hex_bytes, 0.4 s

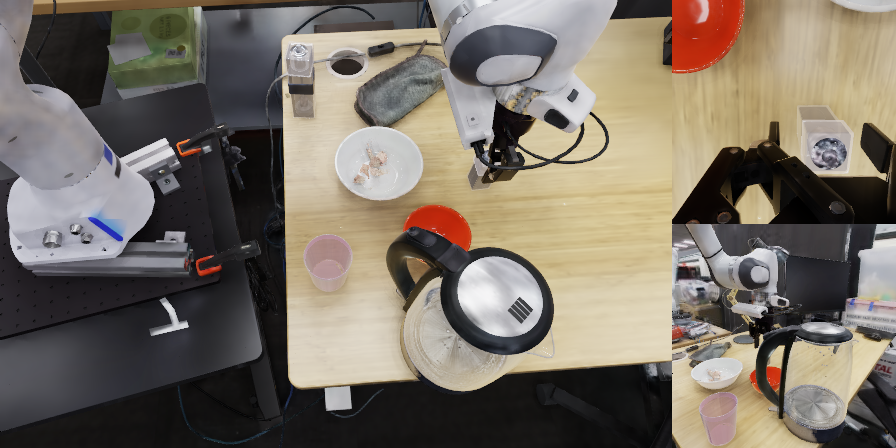R 251 634 437, -3 100 0, -11 0 99, 70. Camera 709, 0 89 45, 100 0 0

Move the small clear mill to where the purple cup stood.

8068018017F57FF80CD26
